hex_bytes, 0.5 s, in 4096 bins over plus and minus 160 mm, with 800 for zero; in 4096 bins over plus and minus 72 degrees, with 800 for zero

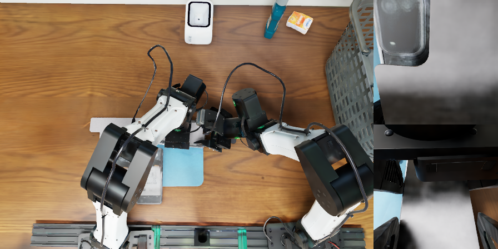R 35 877 262, -82 57 10, 10 -3 99, 68. L -24 903 264, -1 100 0, 9 0 100, 76. Camera 919, 0 95 31, 100 0 0

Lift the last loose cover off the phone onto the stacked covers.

6837DA5208307E18336A98018047FF8008008005D8
